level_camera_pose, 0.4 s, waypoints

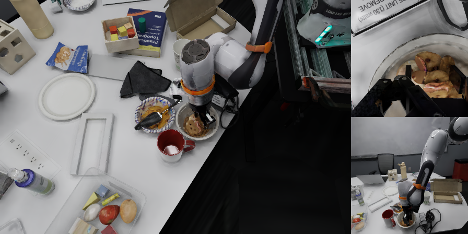R 103 758 373, 16 99 -5, 50 -12 -86, 57. Camera 785, 1 89 46, 100 -1 0
R526689343516599495550488414057

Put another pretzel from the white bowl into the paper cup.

R525689343515599495550488414056
